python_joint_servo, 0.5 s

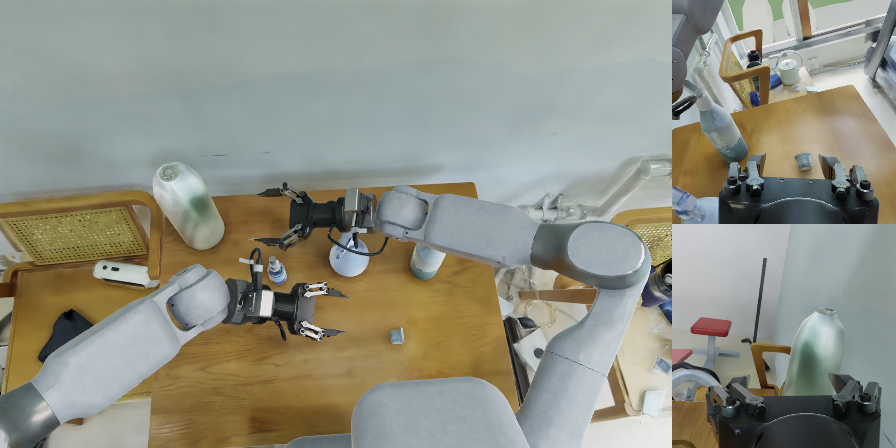R joints -132 -61 87 95 88 15 -18, 507 189 241, 15 96 -24, 98 -11 18, 87. L joints 90 28 -57 -128 -71 -1 40, 308 24 208, 0 -80 -60, -96 16 -22, 60. Camera 51 58 1198, 41 -3 -91, -7 -100 0
right.servo_j([-2.306, -1.067, 1.524, 1.659, 1.544, 0.263, -0.318])
right.gripper.move(0.087)
left.servo_j([1.574, 0.489, -1.000, -2.234, -1.239, -0.015, 0.690])
left.gripper.move(0.060)

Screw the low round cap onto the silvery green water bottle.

right.servo_j([-2.508, -1.279, 1.666, 1.325, 1.718, 0.353, -0.399])
right.gripper.move(0.088)
left.servo_j([2.179, 0.713, -1.085, -2.175, -1.212, -0.220, 0.274])
